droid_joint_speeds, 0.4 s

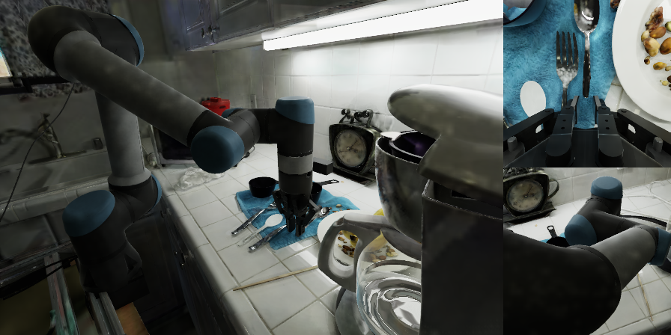R joints -232 -83 113 -120 -90 -60, 408 -302 28, -1 1 -100, 14 -99 -1, 19. Camera 68 -681 402, 48 79 -39, 83 -55 -8

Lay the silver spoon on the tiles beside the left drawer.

[0.02, 0.02, -0.02, 0.00, 0.00, 0.02, 0.78]
